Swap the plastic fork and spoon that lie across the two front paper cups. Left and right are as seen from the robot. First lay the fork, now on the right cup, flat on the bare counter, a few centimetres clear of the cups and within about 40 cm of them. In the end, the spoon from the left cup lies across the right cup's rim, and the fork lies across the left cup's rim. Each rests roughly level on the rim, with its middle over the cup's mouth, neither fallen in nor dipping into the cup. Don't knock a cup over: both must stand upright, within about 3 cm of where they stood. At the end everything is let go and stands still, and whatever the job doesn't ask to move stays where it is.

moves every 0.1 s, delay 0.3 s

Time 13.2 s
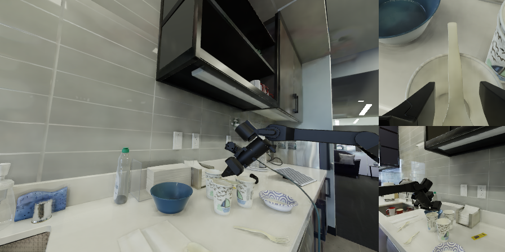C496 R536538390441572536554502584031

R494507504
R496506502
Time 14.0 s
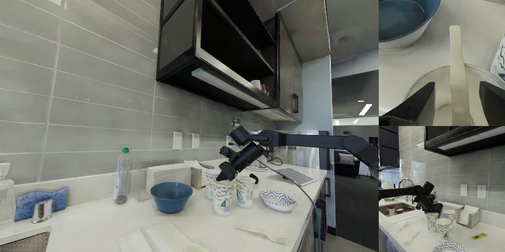C496 R532543393441572536554502584031

R499502500
R500501500500500500468
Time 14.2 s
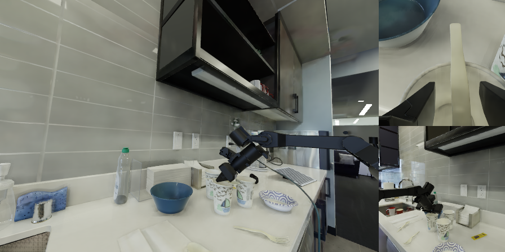C496 R532543393441572536554502584031

R501500500500500500468
R500501500500500500483
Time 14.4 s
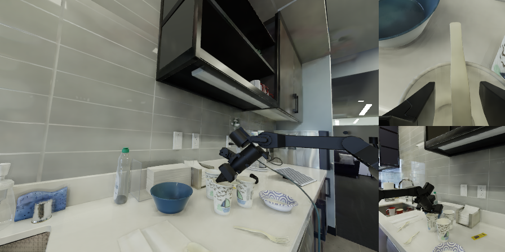C496 R532544393441572536554502584031

R500501500500500500491
R501500500500500500491
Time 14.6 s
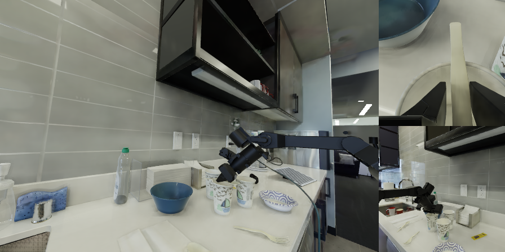C496 R531544393441572536554502584013

R501500500500500500491
R501495500
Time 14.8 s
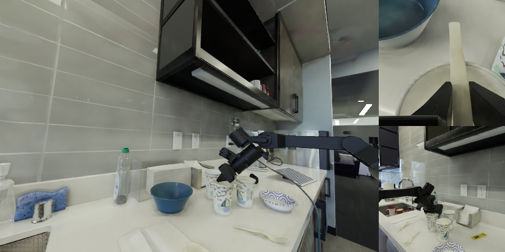C496 R531544393441572536554502584009

R501488500
R503485501
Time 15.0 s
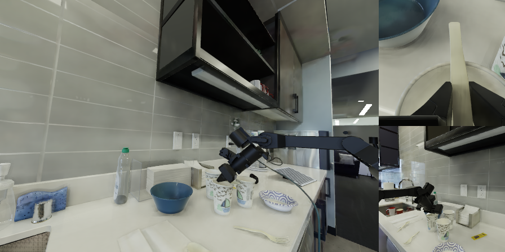C496 R532544393441572536554502584009

R505486501
R503492502
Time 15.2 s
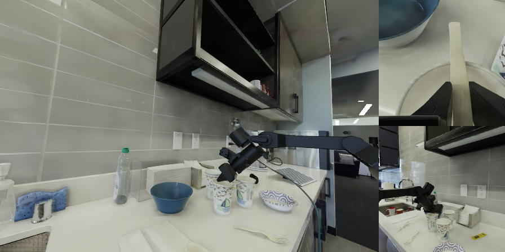C496 R532543393441572536554502584009

R501496501
R499499500
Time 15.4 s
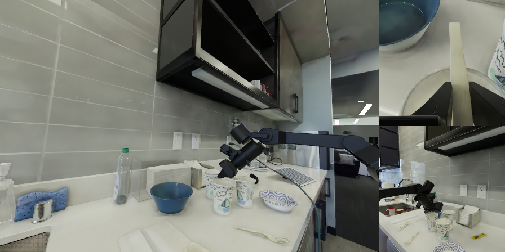C496 R532540393441572537554502584009

hold
hold
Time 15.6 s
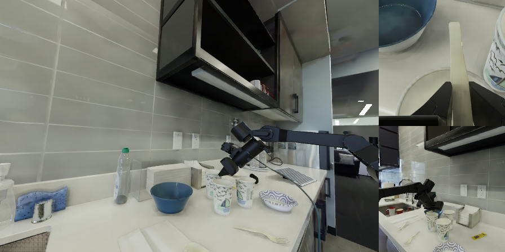C496 R533539394441572537555502584009

R510499505500501500491
R535497516500505500491
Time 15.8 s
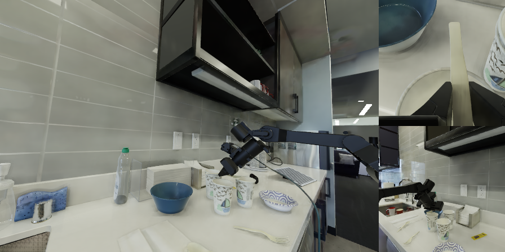C496 R533539394441572537555502584009

R564495525500509500491
R580496526500512500491
R576498518501511500491
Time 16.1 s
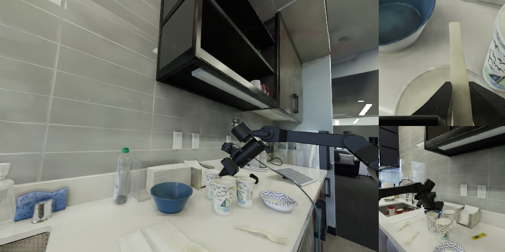C496 R534539394441572537555502584009

R551500509501507500491
R521500503
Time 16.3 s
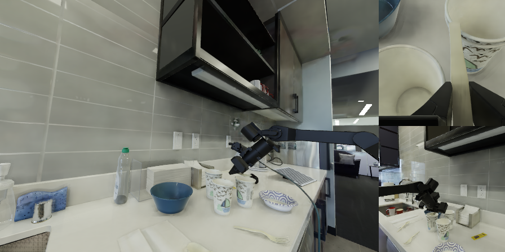C496 R551538401445572541562502579009

R504499500
hold
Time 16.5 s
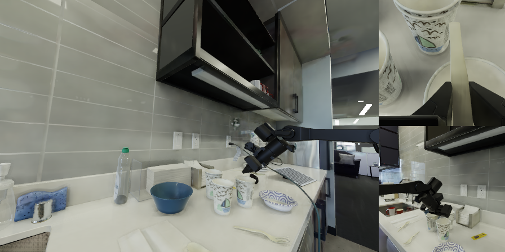C496 R565537404448572546567501574009

hold
hold
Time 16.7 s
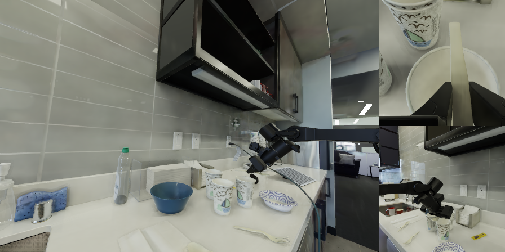C496 R568537404448572547568501573009

R496501503
R492504507
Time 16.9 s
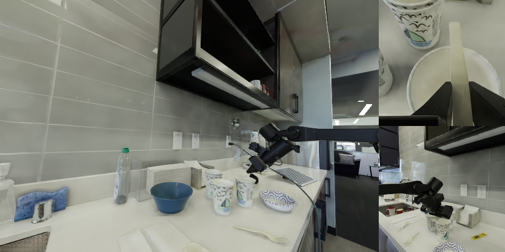C496 R568537404448572547568501573009

R490506509
R491507509
R491508508
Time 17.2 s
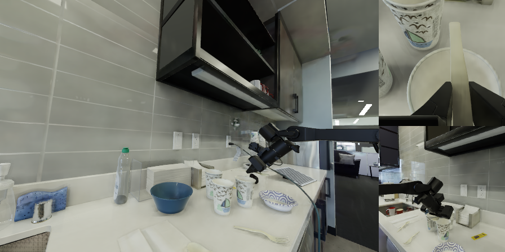C496 R568537404448572547568501573009

R492509508
R495509506
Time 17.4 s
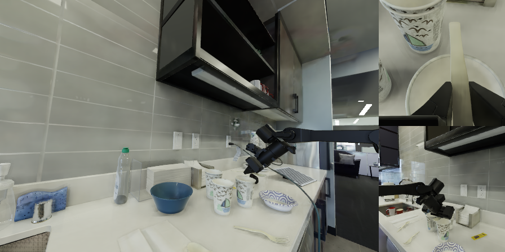C496 R565539406448572546567501574009

R497507504
R498506502
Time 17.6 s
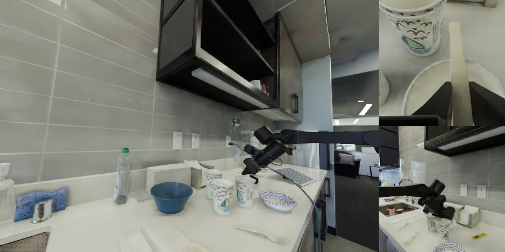C496 R564540408448572546567501574009

R499505501
R499503501
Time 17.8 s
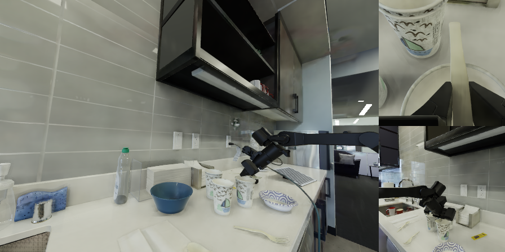C496 R562542409448572546567501574009

R500502501
R500501500499501500523
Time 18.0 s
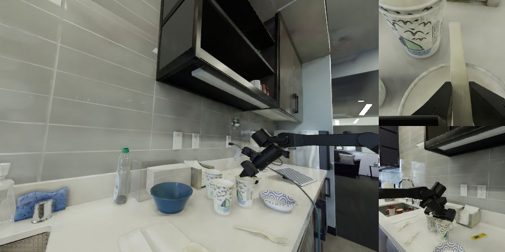C496 R562543409448572547567501574009

R500501500499501500523
R500500500500500500521
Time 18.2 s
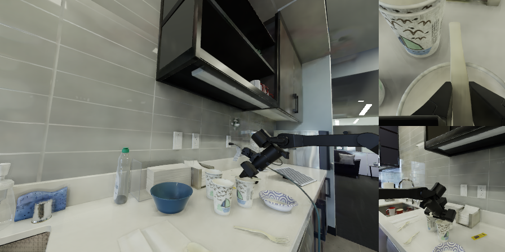C496 R562544409448572546567501574009

hold
hold
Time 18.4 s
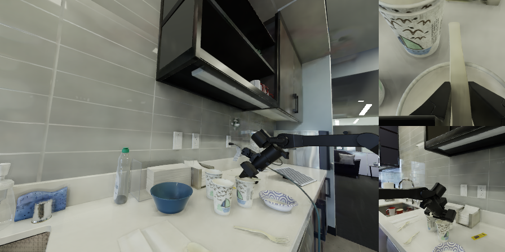C496 R562544409448572546568501573021

hold
R500494500
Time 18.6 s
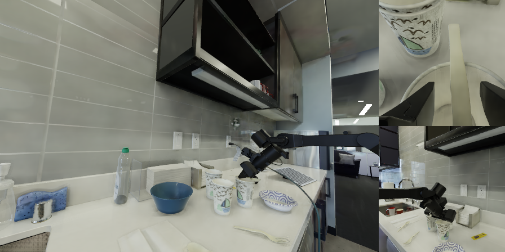C496 R562544409448572546568502573032

R500488500
R500489500
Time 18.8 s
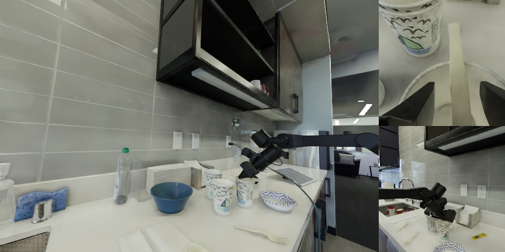C496 R562544409448572546568501573032

R500489501
R500488500
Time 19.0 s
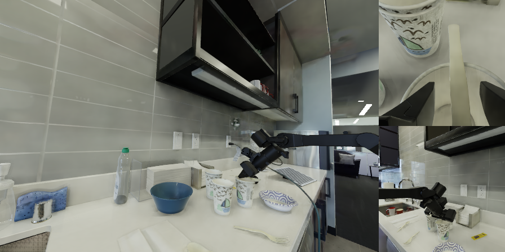C496 R562543409448572546568501573032

R500489500
R500489500
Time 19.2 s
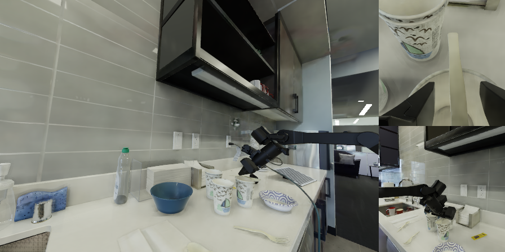C496 R562540409448572546568501573032

R500487500
R500490500
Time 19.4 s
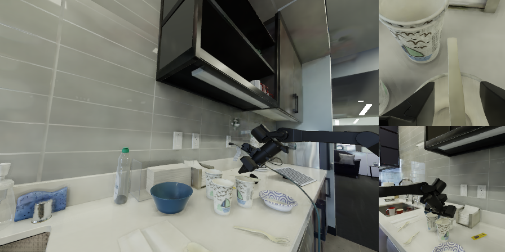C496 R562538409448572546568501573032

R500489500
R500488500
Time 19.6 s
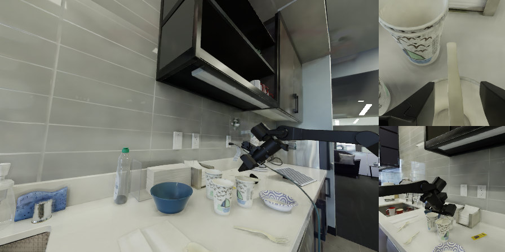C496 R562536410448572546568501573032

R500490500
R500494500
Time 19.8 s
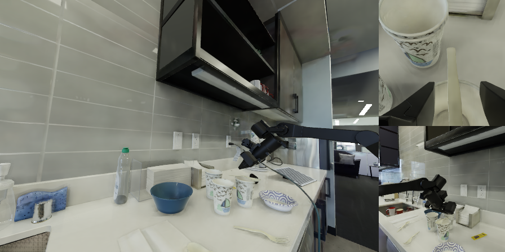C496 R562533410448572546568501573032

hold
hold
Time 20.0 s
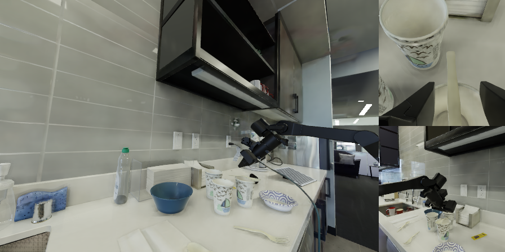C496 R562531410448572546568501573032

hold
hold
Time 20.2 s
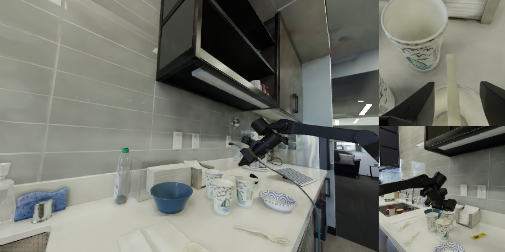C496 R562530410448572546568501573032

R499500498
R498502494500499500500
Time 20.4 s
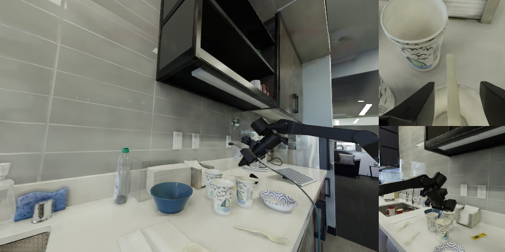C496 R562530410448572546568501573032

R496505488500497500500
R493509481500496500500
R492513475499495499500
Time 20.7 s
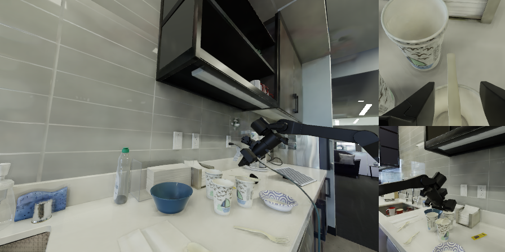C496 R562531410448572546568501573032

R492516470499494499500
R493519466499494499500
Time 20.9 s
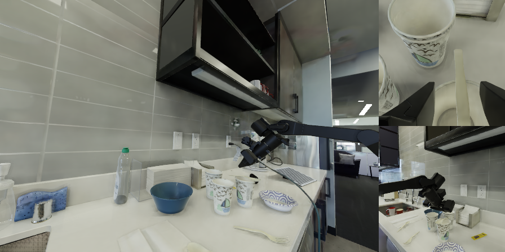C496 R561532407447572545566502575032

R494522462500493499500
R496524459500492499500
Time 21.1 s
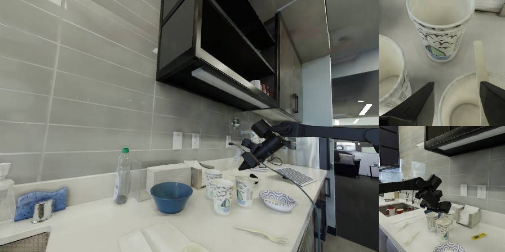C496 R559533403446572543564502577032

R499527457500492499500
R502528457499493500500
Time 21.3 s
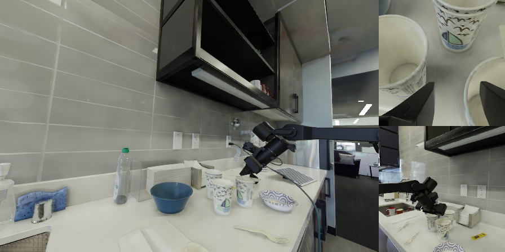C496 R557538394444573540560502580032

R504530458499493499500
R505529460499493499500
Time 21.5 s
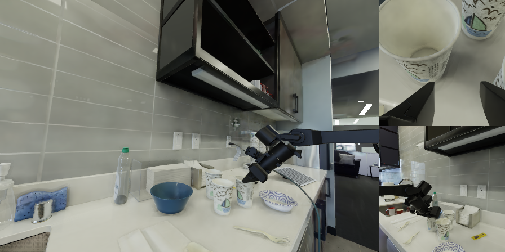C496 R556542385443573537555501583032

R507528463500493499500
R507526468500494500500
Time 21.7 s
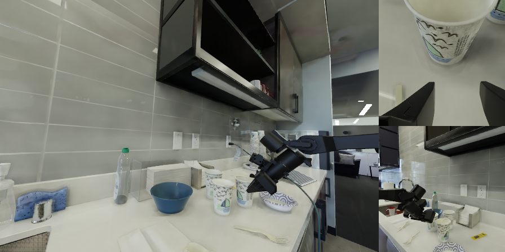C496 R557548376441573534551501586032

R507522474500495500500
R506516480500497500500
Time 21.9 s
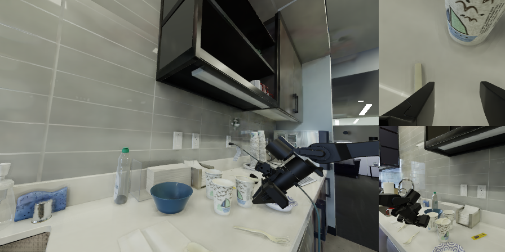C496 R557552370440574531548502588032

R504510488
R502504495
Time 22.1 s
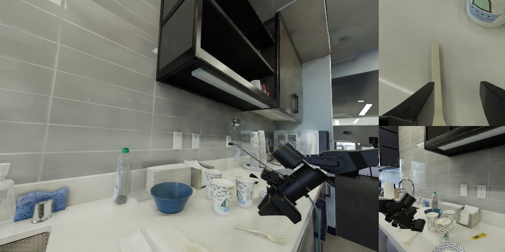C496 R559558362439574528543502590032

hold
hold
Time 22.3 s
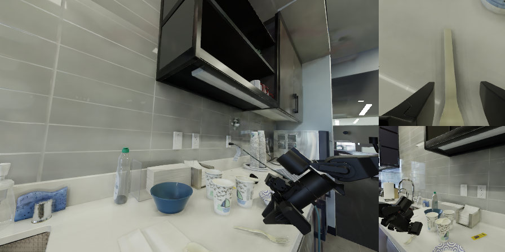C496 R560560359438574527542502591032

hold
hold
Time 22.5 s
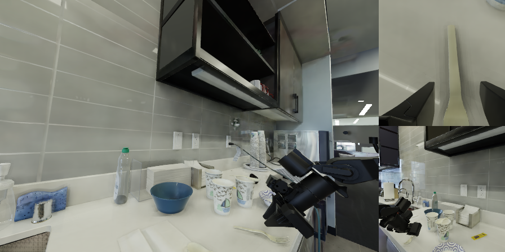C496 R560561358438574527541501591032

R496504502
R492507504
R493507504
R494506503
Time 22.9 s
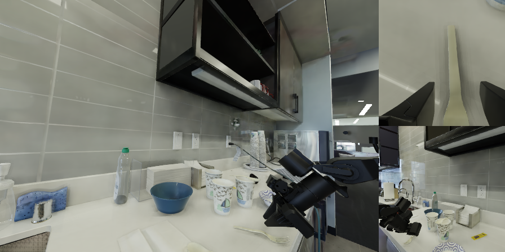C496 R560561358438574527541501591032

R493507503
R494507503
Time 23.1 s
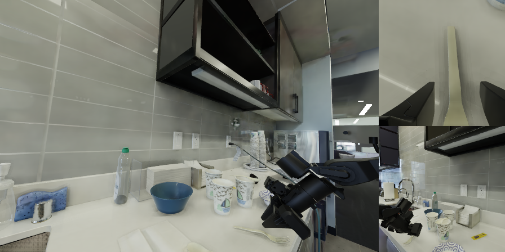C496 R558563359438574527541501591032

R496508502
R496508502
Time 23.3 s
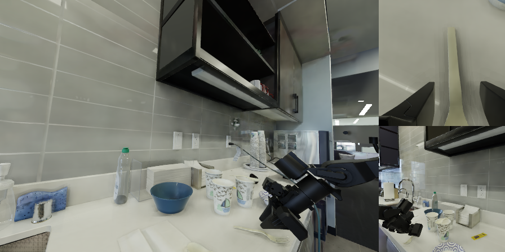C496 R557564359438574527541501591032

R497508502
R497506502
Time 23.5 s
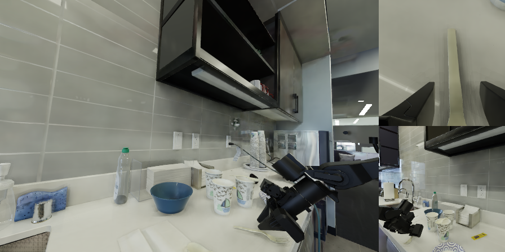C496 R556565360438574527541501591032

R498506501
R498507500
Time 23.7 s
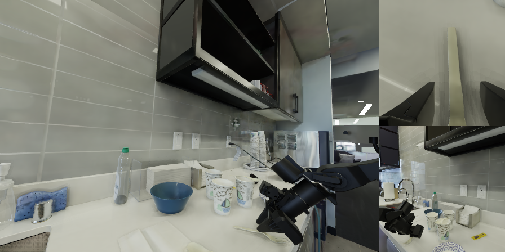C496 R556567360438574527541501591032

R499506500
R499505501
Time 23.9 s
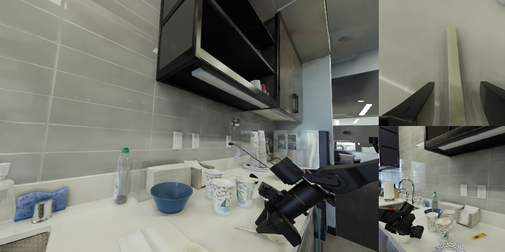C496 R555568361438574527541501591032

R499504500
R500503500
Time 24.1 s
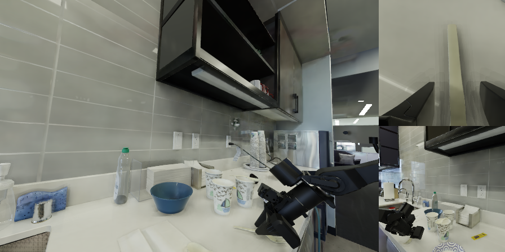C496 R555569361438574527541501591032

R500502500
R500501500500499500468
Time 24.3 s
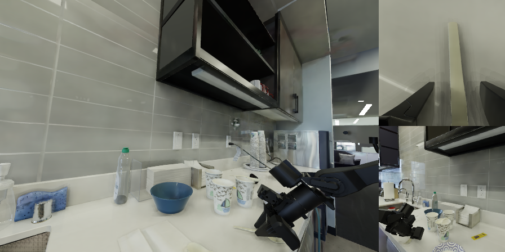C496 R555570361438574527541501591032

R500501500500499500468
R500500500500499500482
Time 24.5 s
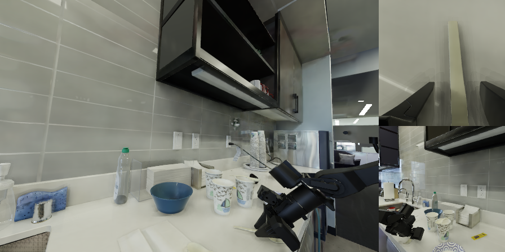C496 R555571361438574527541501591032

R500500500500500500493
R499500500500500500493
